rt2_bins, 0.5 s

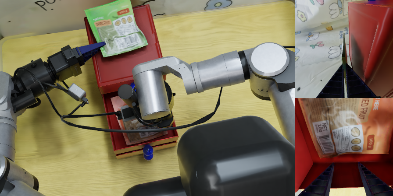R 309 3 106, 1 -9 -100, 100 2 1, 55. L 489 138 250, 26 -97 -4, 2 5 -100, 7. Camera 48 109 1266, 26 -6 -96, -21 -98 0

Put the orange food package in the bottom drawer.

0 127 128 123 128 128 128 116 128 128 128 128 128 129 255
